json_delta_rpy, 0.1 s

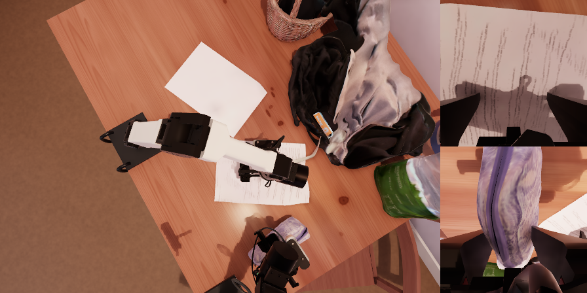R 215 -198 88, 43 3 -90, -6 100 1, 42. L 295 2 14, 0 -2 -100, -88 48 -1, 88. Camera 154 47 913, 7 11 -99, 86 -51 0

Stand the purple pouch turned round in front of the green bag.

{"right": {"position": {"x": 9.7, "y": -1.6, "z": -0.8}, "rotation": {"roll": 0.0, "pitch": 0.0, "yaw": -4.0}, "grip": 0.44}, "left": {"position": {"x": -0.1, "y": 0.5, "z": 0.0}, "rotation": {"roll": 0.0, "pitch": 0.0, "yaw": 4.7}}}
